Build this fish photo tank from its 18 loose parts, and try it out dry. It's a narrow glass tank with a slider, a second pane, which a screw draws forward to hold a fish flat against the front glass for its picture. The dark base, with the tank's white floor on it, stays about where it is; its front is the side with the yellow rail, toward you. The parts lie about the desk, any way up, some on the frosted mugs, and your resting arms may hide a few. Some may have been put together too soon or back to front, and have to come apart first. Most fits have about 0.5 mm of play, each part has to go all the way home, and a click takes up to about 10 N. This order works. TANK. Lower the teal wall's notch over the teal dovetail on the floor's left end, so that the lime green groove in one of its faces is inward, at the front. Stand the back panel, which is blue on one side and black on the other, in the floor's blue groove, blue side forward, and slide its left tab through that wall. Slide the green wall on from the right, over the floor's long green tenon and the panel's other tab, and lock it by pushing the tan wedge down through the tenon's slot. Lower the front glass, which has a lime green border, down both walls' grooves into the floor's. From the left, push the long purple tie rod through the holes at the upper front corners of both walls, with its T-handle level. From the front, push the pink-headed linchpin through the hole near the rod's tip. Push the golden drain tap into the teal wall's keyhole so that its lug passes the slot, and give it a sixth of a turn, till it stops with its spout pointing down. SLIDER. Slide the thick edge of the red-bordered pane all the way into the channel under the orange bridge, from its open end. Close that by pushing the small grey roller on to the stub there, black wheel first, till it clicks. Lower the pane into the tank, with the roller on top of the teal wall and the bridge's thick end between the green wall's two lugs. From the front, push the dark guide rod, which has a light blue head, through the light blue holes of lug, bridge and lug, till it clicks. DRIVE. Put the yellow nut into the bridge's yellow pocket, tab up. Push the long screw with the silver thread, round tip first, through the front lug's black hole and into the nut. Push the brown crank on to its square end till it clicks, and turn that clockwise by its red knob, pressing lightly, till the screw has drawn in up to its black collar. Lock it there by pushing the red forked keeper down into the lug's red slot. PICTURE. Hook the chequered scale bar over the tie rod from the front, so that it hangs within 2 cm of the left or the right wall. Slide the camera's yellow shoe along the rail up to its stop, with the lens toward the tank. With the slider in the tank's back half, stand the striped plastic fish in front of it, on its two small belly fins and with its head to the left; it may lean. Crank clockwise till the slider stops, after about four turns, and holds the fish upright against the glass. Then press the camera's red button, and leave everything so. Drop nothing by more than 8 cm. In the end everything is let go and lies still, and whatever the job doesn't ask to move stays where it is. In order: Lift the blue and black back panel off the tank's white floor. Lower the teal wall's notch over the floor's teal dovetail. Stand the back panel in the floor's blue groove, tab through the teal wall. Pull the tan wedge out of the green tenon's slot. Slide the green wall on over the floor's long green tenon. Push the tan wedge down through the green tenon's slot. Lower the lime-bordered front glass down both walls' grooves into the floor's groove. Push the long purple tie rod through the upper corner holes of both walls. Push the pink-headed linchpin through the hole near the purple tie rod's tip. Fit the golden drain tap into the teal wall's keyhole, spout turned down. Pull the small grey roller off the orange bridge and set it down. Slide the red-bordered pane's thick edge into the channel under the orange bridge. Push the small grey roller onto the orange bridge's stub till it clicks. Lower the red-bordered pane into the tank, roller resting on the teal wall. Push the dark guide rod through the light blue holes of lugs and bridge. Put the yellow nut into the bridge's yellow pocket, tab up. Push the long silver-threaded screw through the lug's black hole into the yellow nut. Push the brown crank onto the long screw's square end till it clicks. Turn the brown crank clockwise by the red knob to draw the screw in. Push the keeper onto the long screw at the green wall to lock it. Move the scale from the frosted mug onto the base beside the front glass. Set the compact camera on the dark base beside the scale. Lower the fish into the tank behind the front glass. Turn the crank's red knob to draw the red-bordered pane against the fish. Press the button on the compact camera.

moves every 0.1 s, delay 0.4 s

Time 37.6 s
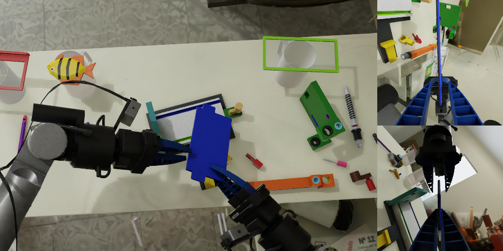C574 R510736295428493569536411529005e571713185 L499733300593537500535411528029e409703241

L505503500
R502500501 L503502500
L501502500499500501471
Re510498502 L500502499499500501471
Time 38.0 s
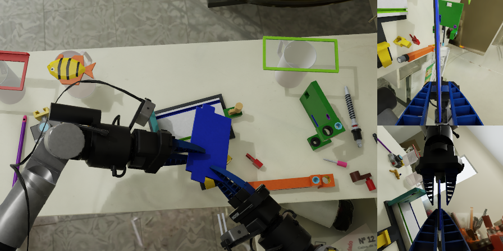C574 R510736295427493568535411528005e574713186 L506735300593537499536411528029e413705243

Re509499502 L500501500500500500485
hold
hold
hold
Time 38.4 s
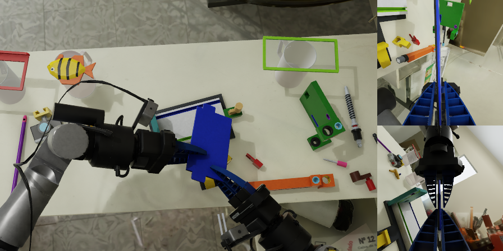C574 R510736295428493569536411528005e574713186 L507736300593538499536411528010e413705243

R500501500500500500525
R500501500500500500525
R500500500499501500518
hold
hold
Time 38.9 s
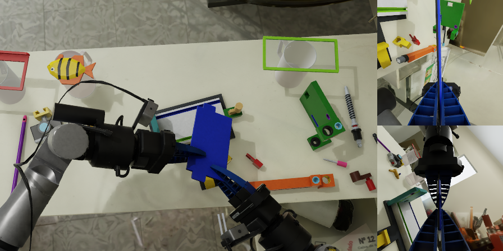C574 R510736295428493569536411528008e576712186 L507736300593538499536411528005e413705243

hold
hold
R507501495
R513502490
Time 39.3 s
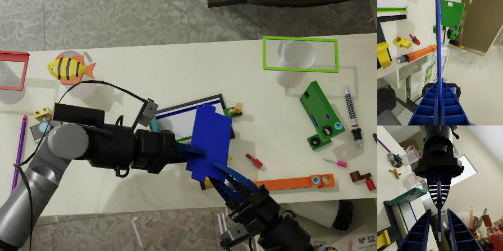C574 R510736295428493569536411528029e576712186 L507736300593538499536411528005e413705243

R517502487
R517502487
R516502487
R516502487e511492492
R510501493e509495497
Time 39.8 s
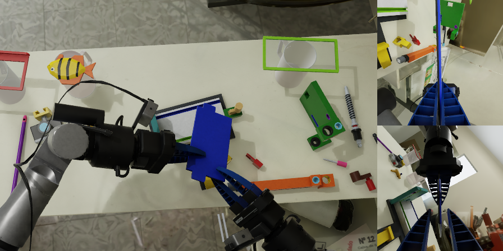C574 R513737292428493569536411529029e577711184 L507736300593538499536411528005e413705243

R502502497
hold
hold
L499502503503503503496
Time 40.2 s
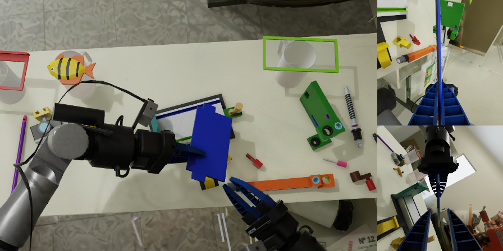C574 R519737287428493570536411529029e579708180 L507736300593538499536411528005e413705243

L498504506506506505496
L497505513511510508496
L495508517514513511496
L495508522518516513496
L494510525520519515496
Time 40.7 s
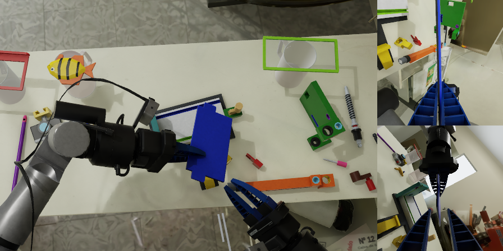C574 R520737287428494569536411529029e580708180 L507737301592540498539411524005e414704246

L494510526521520516496
L493510526521521516496
L493510526520521516496
L494509527520521516496
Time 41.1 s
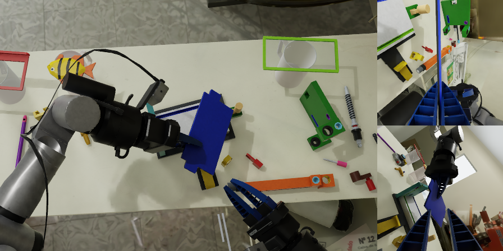C574 R520737287428494569536411529029e580708180 L505741307584553491553415499005e417700256

L493510527520521516496
L492510527520521515496
L490512525519521515496
L490514524518521515496
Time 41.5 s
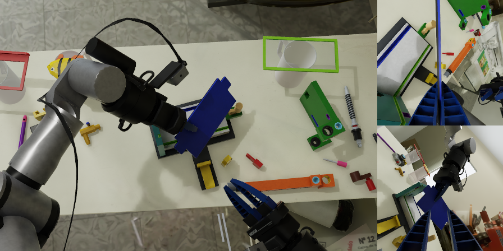C574 R520737287428493569536411529029e580708180 L501746319564576488563440451005e427690270

L490514519515519514496
L490512516513516512496
L490510513510513509496e509502501
L492509510508511508496e508503500
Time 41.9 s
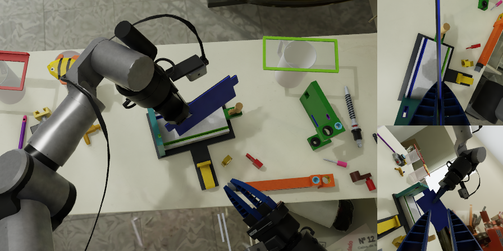C574 R520737287428493569536411529029e580708180 L498752330543590496550472418005e436683276

L496506506505507505496
L497505504503504503496
L498502504
hold
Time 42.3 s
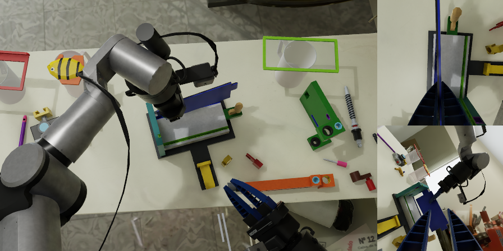C574 R520737287428493569536411529029e580708180 L494757336529596505532495405005e441682278

hold
hold
hold
L500501500
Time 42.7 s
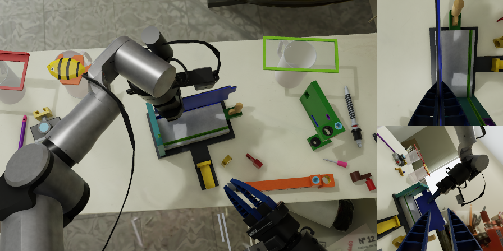C574 R520737287428493569536411529029e580708180 L493759337525596507527500404005e442682278

L501502500
L501503500
L500504500
L499504500
L500504499
L500505499
L500505499
